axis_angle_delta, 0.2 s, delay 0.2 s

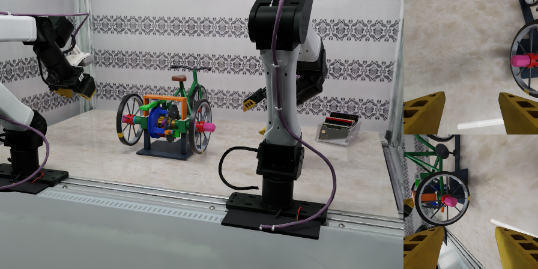R 253 -204 128, 28 76 -59, 2 -62 -79, 59. L 227 289 164, 63 -8 -77, -13 -99 0, 59. Camera -865 -412 398, 92 29 -27, 30 -95 1

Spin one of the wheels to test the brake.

right position: -1.2 -6.5 2.4; rotation: -0.89 -0.45 -0.11 42.2; gripper: 6.0
left position: 0.8 -0.3 0.0; rotation: -0.26 -0.92 -0.28 2.4; gripper: 6.0
